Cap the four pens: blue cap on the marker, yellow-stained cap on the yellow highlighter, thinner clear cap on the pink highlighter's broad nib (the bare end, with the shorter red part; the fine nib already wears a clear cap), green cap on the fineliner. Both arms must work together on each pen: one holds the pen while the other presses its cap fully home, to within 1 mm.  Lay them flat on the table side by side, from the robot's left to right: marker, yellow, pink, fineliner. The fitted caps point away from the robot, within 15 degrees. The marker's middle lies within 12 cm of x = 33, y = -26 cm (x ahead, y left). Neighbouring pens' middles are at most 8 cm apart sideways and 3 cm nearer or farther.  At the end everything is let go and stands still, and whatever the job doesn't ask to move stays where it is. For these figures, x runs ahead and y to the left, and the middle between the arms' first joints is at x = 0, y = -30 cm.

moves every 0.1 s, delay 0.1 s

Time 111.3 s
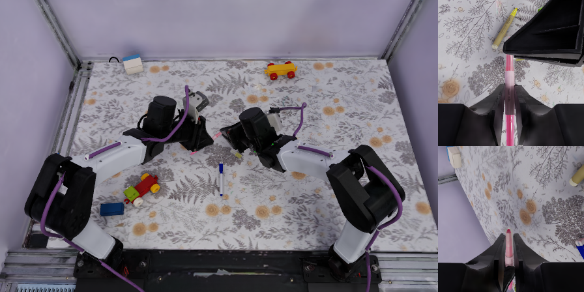C560 R499717387464558573538581455010 L489714378575551543562471427010

R493500488498496502491 L504489505504501497491
R496500490498497501491 L503491503503501498491
R498500492498498501491 L503493502502501498491
R500500494499499501491 L502495501
R503500496499500500491 L501497500501501499491
R505501497499501500491 L501499499500501499491
R506500499 L500500498
R506500499 L500500498
R506501498 L500500498
R504500497 L500501498
R504500497 L500500498
R504501497 L500500498
R504500497 L500500498
R503501497 L500501498
R503501497 L500501498
R503501498
R502501498
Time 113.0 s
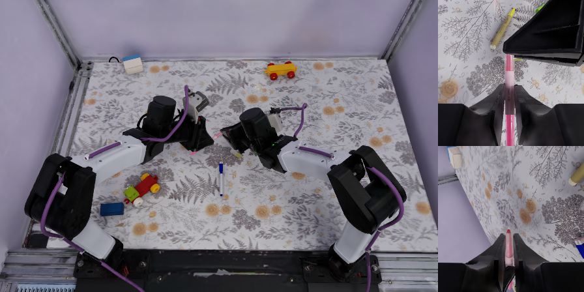C560 R499716386465558573538581455010 L489714378576550542560471426010

R501502499
hold
hold
hold
hold
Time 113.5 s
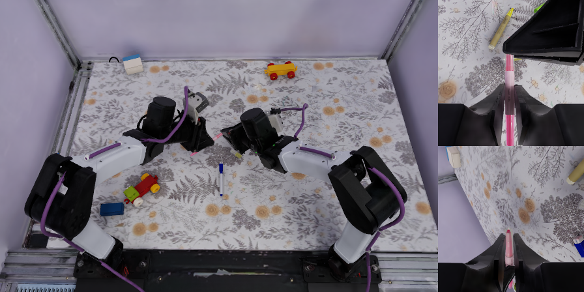C560 R499716386464558573538580454010 L490714377576550541560470425010

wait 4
R501500500 L498502499498499502517
R500500500500501500491 L498503497498500502517
R501504496499499497491 L495497497499501502516
R501508493498497496491 L493490498501501502500
R504511490496493491491 L496484510505503501500
R505512489495489488491 L501477522509504500500
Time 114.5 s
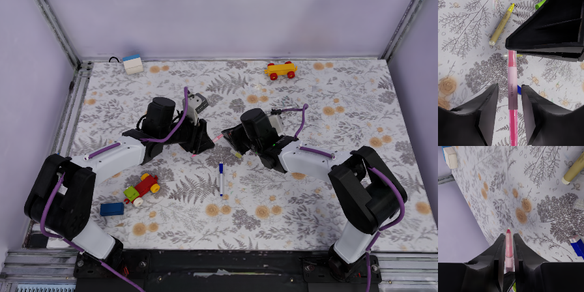C560 R500718385465560572539579453010 L488715377575551541560471426025

R508511489494486486491 L513482533510506500500
R509506492495485486491 L523491539509507501500
R507500495496485488491 L527505536506508502500
R505498496497485488491 L529511535505508502513
R505500494497485488491 L531509536506508501513
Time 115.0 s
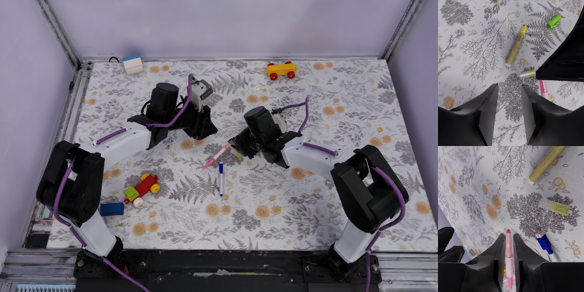C560 R505723381467572561556567451010 L492713389576550542558478422027

R506502494497485488491 L533504538507509500509
R507504494496485488491 L535504538508509500500
R508505495495485487491 L535506537507509500500
R508505496495485487491 L534508535507508500500
R508508495495485487491 L534510534506509500500
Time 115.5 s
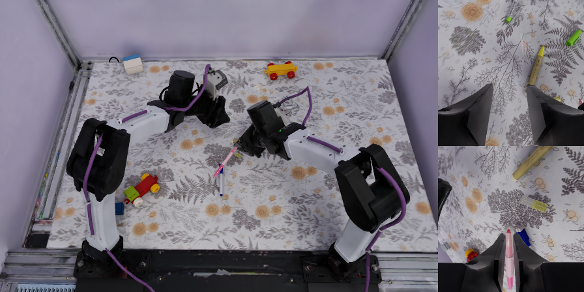C560 R509724379469579553570557457010 L501718404577549540554483417038

R509512493494485486491 L533512533505509501500
R509513492493486486491 L533512533505509501500
R509512494493485486491 L532514531503509502500
R510511495494485486491 L532517528502509502500
R511511495494486486491 L531518526501509503500
